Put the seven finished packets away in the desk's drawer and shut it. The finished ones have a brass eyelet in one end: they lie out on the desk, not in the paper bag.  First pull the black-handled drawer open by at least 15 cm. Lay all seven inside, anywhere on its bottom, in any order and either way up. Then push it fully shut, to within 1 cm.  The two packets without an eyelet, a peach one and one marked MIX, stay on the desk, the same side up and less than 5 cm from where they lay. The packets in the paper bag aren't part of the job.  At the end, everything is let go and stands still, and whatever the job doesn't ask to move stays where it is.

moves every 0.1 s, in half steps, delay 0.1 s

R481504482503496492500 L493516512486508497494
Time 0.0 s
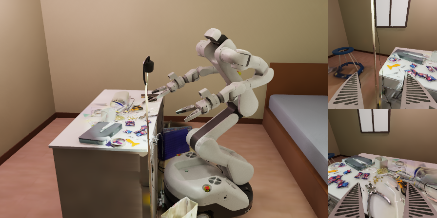C520 R480659764413539471468500595119e637607796 L522653642411533469468501595119e671606707

R462508465505492485500 L485532524472516496493
R446498455505488485500 L480538533465522496489e526514418
R440494453505488487500 L480536533465522496494e521518412
R439492450505488487495 L478538537463524495491
R437490450505488487495 L479538535465524496495
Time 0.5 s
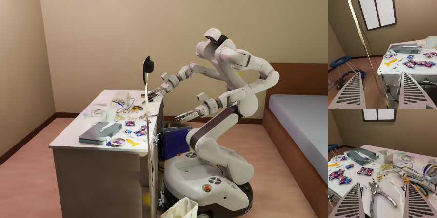C520 R472663756422553467461501592118e619630798 L519662647408530474482526595103e674608696

R439488450503488492495 L479536535465522496491
R457482467502494494500 L486520521479512499494
R462494476506496489500e317516623 L484520520481514500500
R466504471513494481500e284502632 L482528525471518498494
R462506463517490476500e251476648 L480536531465522496494
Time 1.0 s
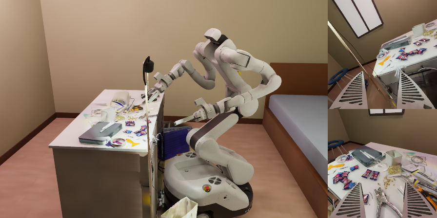C520 R464663745428558461455503589112e587648801 L515670653406528481497549587091e673613686

R467506461522488474500e218386732 L480536533465522496491
R473508463527488472500e191302760 L478536530465522496494
R487526472534492464495e177232740 L478536532465522496490
R491548497542498460495e181200682 L478536532465520496494
R485560524550506461500e208204613 L478536532465520496491
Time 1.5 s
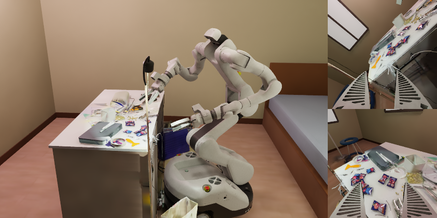C520 R466659722440561448439507579108e555639825 L511680660404528490515573567074e670619677

R460558558557514467500e252228557 L478536530467522497495
R432546577550518473500e290248515 L479536529467522497491
R415530599547530481500e336256506 L487520519479514499494
R407514609541534487500e372268507 L494504506493504502500
R404502612533536491500e405290510
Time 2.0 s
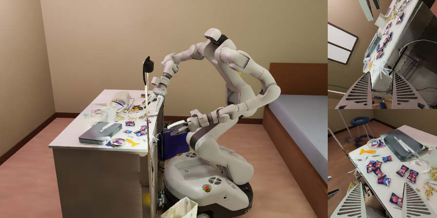C520 R475668709458576451428505570107e519613832 L507687666404529497525586545059e666624670

R405490610527536495500e436320513
R416484578527530495500e423324485 L491516514486510497500
R429478538526520492500e408336454 L484532526472518496494
R441476504527510491500e398352423 L480538531465520496494
R449474482526504492495e400368406 L482534525467518497491
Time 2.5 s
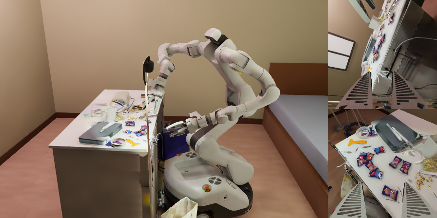C520 R472673715463586465434502575107e505594828 L506691670405531501530590531054e664626668

R454470468522498497495e415388405 L483528517474514497495
R461464456512494502500 L487524512478512496500
R486482469504494501500 L492514505488506498500
R500498481503494497500 L494512504490506498493
R504502482504496495500e483456466 L494514506488506498493
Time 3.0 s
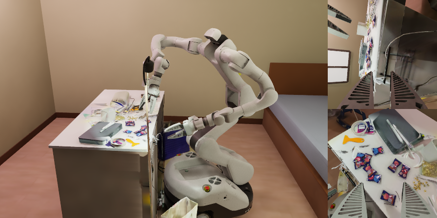C520 R467670710468592476433496574102e491576812 L503697674406534506534593511045e660629664

R503500480506496496500e482446462 L494514506490506498500
R493488478 L494510504492504499500
R494492481502498501500 L497510503492504499500
R502502488503498497500e492462474 L497508503492504499500
R502502488e493452472 L495510502492504499500
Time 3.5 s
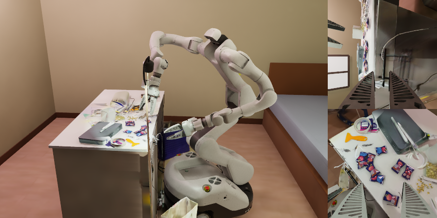C520 R468671707472594479431495572102e488569805 L502699676407535507536593502039e658630663

R493492483502498501500 L494510504492504499500
R494492487 L497506501
R499498496
hold
hold
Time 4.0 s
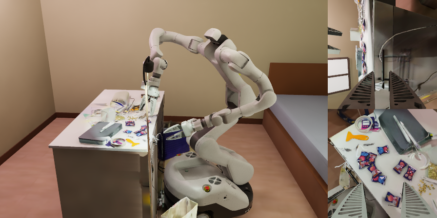C520 R468671705473594480430495572102e487564801 L501700677407536508536593497039e656632662

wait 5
L472514494500500500495
L447528489500502500495
Re502470494 L435528487
Re503462491 L444518497502502501495
R492492497 L452512502502500501495
L467506503502500501495
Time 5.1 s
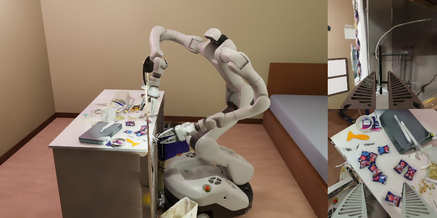C520 R468671705473594480430495571102e487560800 L490707675407537508537593496030e647638660

L478502503502500501495
Re503470492 L489500502500500500495
Re503470492 L495500502502500501495
R497494497 L499500502502500501495
L500498500499500502495
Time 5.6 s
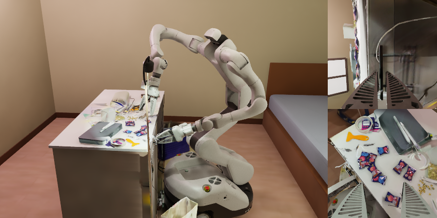C520 R468671705472594480430495571102e488557799 L487708675407537509537593496019e644641660

L499496502499500502495
L499498502500500500495
L500500500502500501495
L500500500502500501495
L500500500500500500495
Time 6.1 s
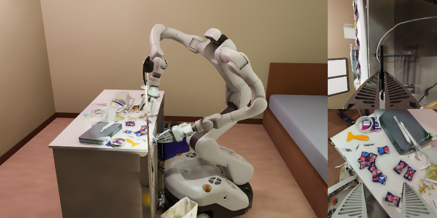C520 R468671705473594480430495571102e488556799 L486708675407536509536593496009e644641660

L500500500500500500495
L500500500500500500495
R501510509505484498495 L506500500500500500508
R502518518510468495495 L511500500
R499520525512460496495 L529500498
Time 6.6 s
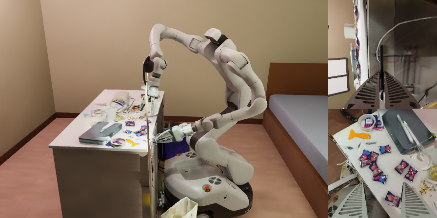C520 R468672705476595480425495566099e488556799 L487708675407536509536593496009e645640660

R501518526514460497495 L546500497
R502516524512466496495 L563502495
R499514521511472498495 L574502495
R500514517510474497495 L579502494
R503514516510474497495 L580502495
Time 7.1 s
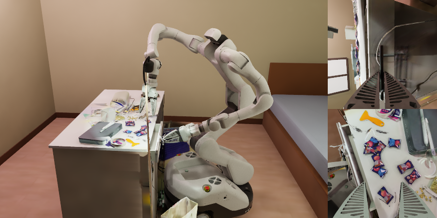C520 R469676710484597483409492540089e487555796 L499708674407536509536593496009e653634660

R503514516510474497495 L580502495
R503514514508474496495e495518492 L579502494
R503514514508474496495e495520492 L579502494
R505518517510474497495 L580502495
R505516517510476497495 L578502496
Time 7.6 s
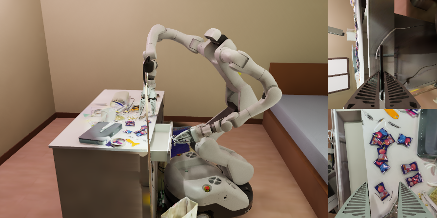C520 R469679714490599487402493517080e486557794 L517708672407536509536593496009e664623659

R504514512508476496495 L576502496
R502512511508478496495 L569502497
R502512511507482498495 L558502498
R502510511505486498495 L548500498
R502510511505490498495 L537500498
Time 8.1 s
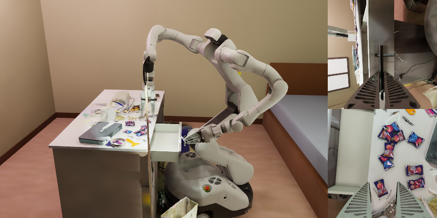C520 R470681716495599491400494498070e486557791 L533708671407536508536593496009e670613658

R502514513507482498495 L521500501
R501516515509474499495 L508500501
R503514514508476496495
R502508507503486499495e499508497
R496504505502490501495e498508499
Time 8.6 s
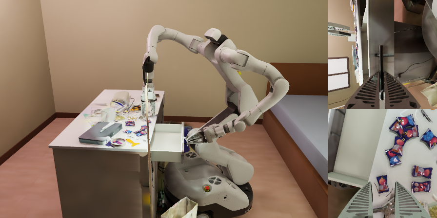C520 R471685720498600496402497481061e486557789 L536708671407536508536593496009e671611658

R500506506504488499495
R504510508505484498495
R501512509505484498495
R500510506505484498495
R497504503502490501495
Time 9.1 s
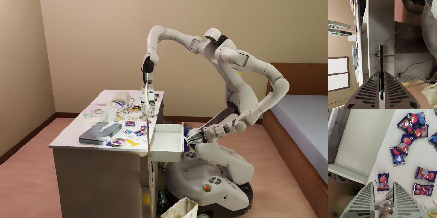C520 R471686722500600500405500469051e485557788 L536708671407536508536593496009e671611658

R496500499499498502495
R494498498499500502495
R494500500500500500495
R496500501
R494500500
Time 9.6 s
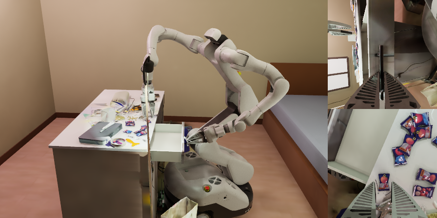C520 R471687722500600500406500466042e485557787 L536708671407536508536593496009e672611658

hold
hold
hold
hold
hold
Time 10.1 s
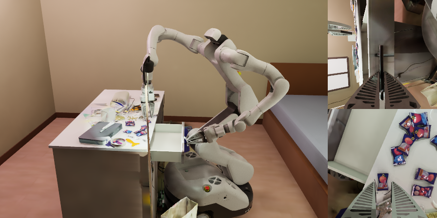C520 R470687722500600500406500466042e485557787 L536708671407536508536593496009e672611658

hold
R502504501
R502510501
R501512503502502501500
R501514503
R502514501
R502514501
R502514501
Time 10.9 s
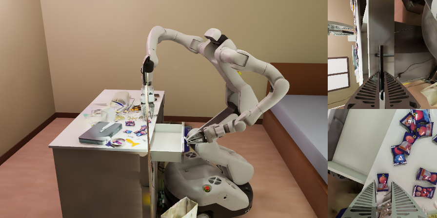C520 R470689722500600501406500467042e485558786 L536708671407536508536593496009e672611658

R503512499
R503512499
R500512500
R500510500
R500508500
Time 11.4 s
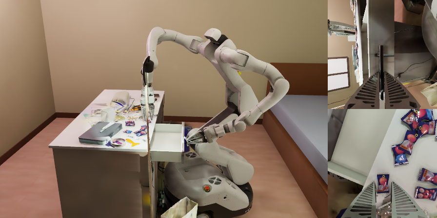C520 R471691722500600501405500467042e485560786 L536708671407536508536593496009e672611658

R501508498
R500508500
R500506500
R500506500
R500506500
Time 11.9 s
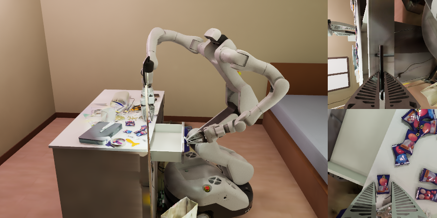C520 R471692722500600501405500467042e485561786 L536708671407536508536593496009e672611658

R500506500
R500506500
R500506500
R500506500
R498504499
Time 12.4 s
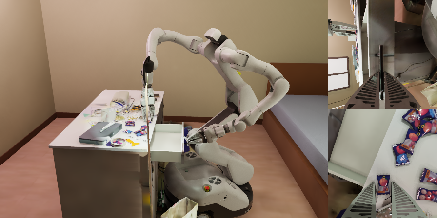C520 R471693723500600501405500467042e485561786 L536708671407536508536593496009e672611658

R498504499
R501506498
R503506499
R500506500
R500504500
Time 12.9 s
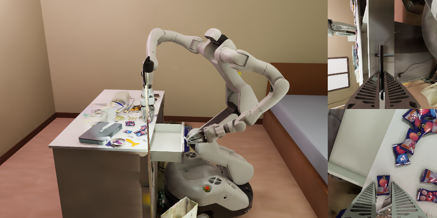C520 R471694722500600501406500467042e484561785 L536708671407536508536593496009e672611658

R500504500
R500504500
R500506500
R500500500
hold
hold
R500496500
R500494500
R500494500
R500494500
R500496500
R500498500
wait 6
R500502500497500501500
R500504500
R498504499497500501495
R498502499498500499495
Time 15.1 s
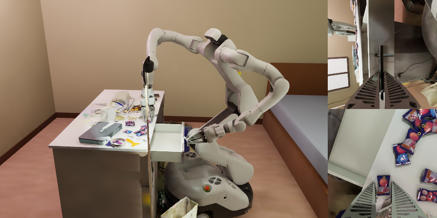C520 R471694723499600500406499467041e485562786 L536708671407536508536593496009e672611658

R500502500500500500495
R498502499500500500495
R498502499500500500495
R498502499500500500495
R500502500500500500495
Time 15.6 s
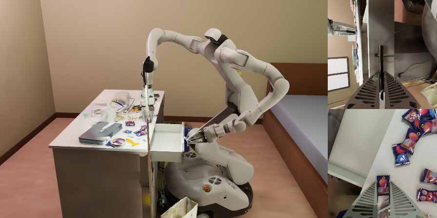C520 R471694722499600500405499468031e485562787 L536708671407536508536593496009e672611658

R500502500500500500495
R502502501500500500495
R502502501500500500495
R500500500500500500495
R502500501500500500495
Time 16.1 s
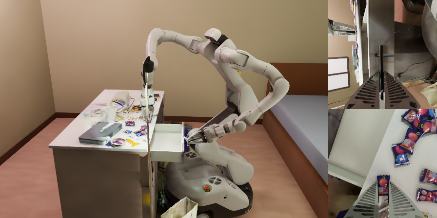C520 R470694722499600500405499468026e485561787 L536708671407536508536593496009e672611658

R502490501500500500508
R500476500
R498446499
R497422501
R494442498
